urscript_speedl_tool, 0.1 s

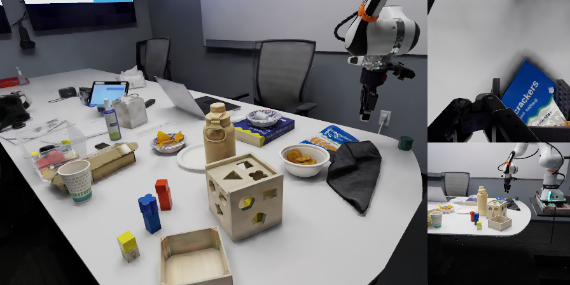R 512 363 924, -4 100 2, -31 1 -95, 55. Camera 481, -3 42 91, 100 8 0

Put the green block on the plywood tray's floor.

speedl(in_tool([0.225, 0.056, -0.006, -0.06, 0.09, -0.32]), a=5)
rq_move(98)
